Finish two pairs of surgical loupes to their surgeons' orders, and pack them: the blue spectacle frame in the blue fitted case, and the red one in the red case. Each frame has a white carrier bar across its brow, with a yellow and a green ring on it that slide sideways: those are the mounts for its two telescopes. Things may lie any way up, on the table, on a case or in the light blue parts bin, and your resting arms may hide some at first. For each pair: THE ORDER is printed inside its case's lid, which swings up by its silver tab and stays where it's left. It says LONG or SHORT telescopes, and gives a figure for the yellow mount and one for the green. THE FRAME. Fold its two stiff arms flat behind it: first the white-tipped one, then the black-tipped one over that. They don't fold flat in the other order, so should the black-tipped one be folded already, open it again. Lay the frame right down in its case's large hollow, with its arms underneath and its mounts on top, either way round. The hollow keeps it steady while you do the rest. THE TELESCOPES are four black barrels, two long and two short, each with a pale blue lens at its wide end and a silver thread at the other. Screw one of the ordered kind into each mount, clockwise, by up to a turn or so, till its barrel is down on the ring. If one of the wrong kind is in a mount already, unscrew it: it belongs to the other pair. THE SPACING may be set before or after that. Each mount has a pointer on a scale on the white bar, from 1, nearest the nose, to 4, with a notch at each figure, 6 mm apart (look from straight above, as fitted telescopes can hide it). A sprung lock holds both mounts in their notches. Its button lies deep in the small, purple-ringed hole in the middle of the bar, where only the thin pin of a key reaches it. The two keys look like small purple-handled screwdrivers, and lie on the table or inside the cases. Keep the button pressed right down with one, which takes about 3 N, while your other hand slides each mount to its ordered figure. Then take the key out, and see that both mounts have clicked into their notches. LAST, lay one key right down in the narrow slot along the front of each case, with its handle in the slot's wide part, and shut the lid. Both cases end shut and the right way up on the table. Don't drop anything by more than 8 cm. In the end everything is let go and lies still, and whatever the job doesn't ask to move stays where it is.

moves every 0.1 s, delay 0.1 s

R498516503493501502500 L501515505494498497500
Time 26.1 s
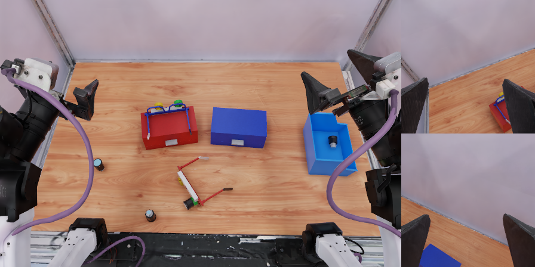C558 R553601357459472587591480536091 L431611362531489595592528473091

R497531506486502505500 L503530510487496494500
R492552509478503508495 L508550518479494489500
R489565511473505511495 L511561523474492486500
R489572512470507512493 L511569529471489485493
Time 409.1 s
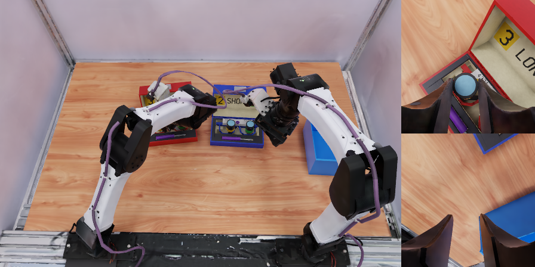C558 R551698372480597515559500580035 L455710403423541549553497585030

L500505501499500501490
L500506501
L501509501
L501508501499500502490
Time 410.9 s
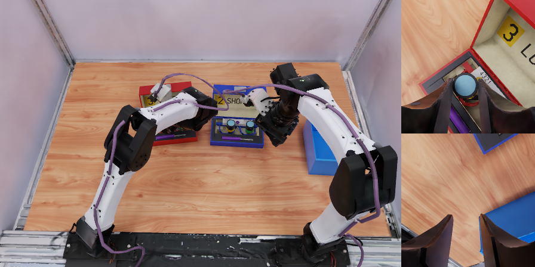C558 R551698372480597515559500580035 L455713402422539549553501585030

L501503502
L501503501
L503501505503504498490
L504500508505509497490
L504500507504514497490
L505500507503517494490
L506502507500519494490
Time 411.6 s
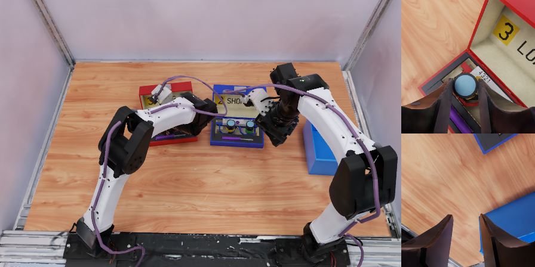C558 R551698372480597515559500580035 L455713402427537558562499579030

L507504507498521494490
L507503508497522495490
L508502508496524496490
L508501508496527497490
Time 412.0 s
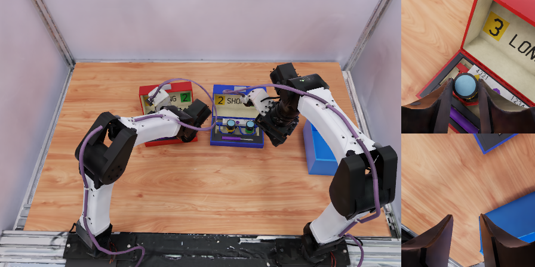C558 R551698372480597515559500580035 L455713403440538571575496565030

L509501508497529499490
L509499508498531499490
L510498507498533501490
L510497507499535501490
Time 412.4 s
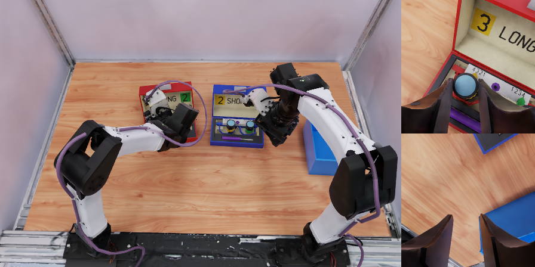C558 R551698372480597515559500580035 L455713403458539582588496547030

L510496506500536501490
L510496505500536502490
L510495504501536502490
L510494503501536503490
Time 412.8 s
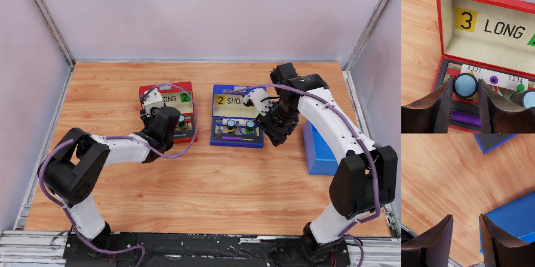C558 R551698372480597515559500580035 L455714404482539590598496522030

L510494502502537503490
L511494500502537503490
L511494499503537503490
L511493497504537504490
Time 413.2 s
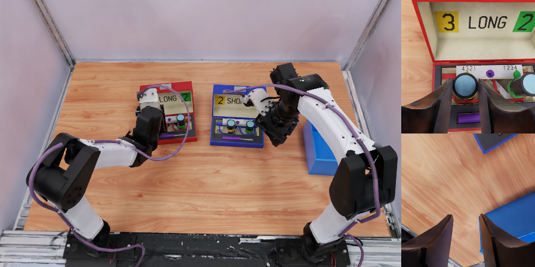C558 R551698372480597515559500580035 L456714405507540591600496494030

L511494496504537504490
L510499491502537505490
L509503488500537505490
L509506485499537505490
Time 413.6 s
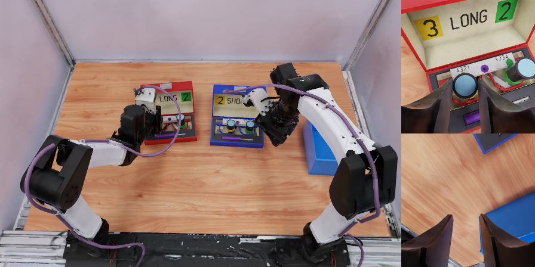C558 R551698372480597515559500580035 L456714406532540586594496467030

L508509482498537505490
L509509482498537504490
L509509483498537504490
L509509483498537503490
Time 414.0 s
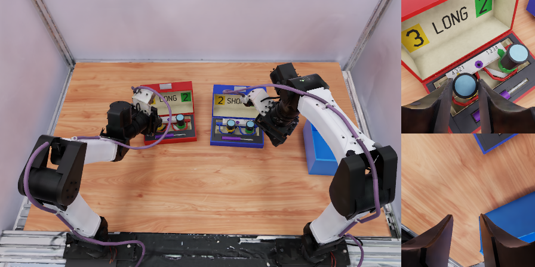C558 R551698372480597515559500580035 L457714405554539574581497442030

L509509483498537503490
L508509482498536502490
L509508481498536502490
L507508480499535501490
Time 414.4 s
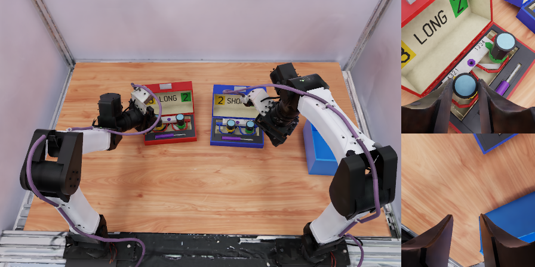C558 R551698372480597515559500580035 L457714406571539558564497423030

L507507480499535501490
L506507480499534500490
L506506480499533500490
L506505480499532500490
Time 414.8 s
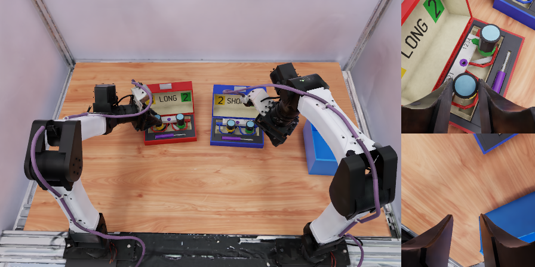C558 R551698372480597515559500580035 L458714405585540536540497408030

L505504480500530499490
L504504480500528499490
L503503480501526499490
L502504480501524500490
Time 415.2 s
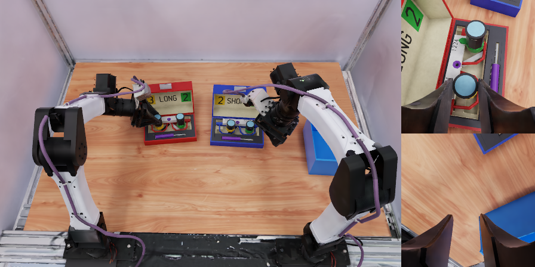C558 R551698372480597515559500580035 L458714405591539514516496401030

L500505481501522501490
L500505484503516501490
L500505488504510501490
L499505489503506501490
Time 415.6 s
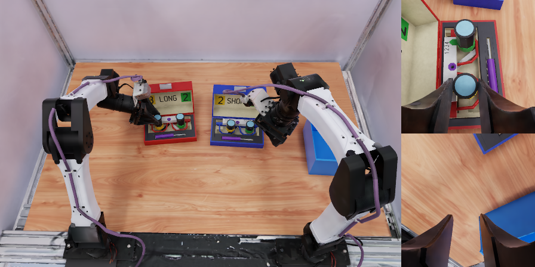C558 R551698372480597515559500580035 L459714404592539500501500400030

L499504492502504501490
L499504492
L500504493
L499504493
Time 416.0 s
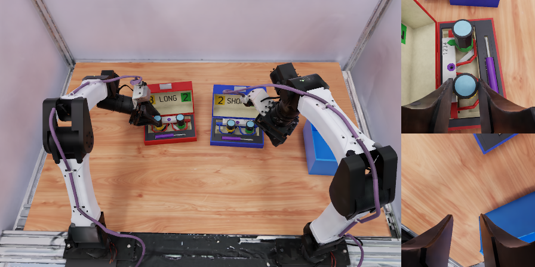C558 R551698372480597515559500580035 L459714404592539500498503400030

L499504493
L499504494
L500500500500500500490
hold
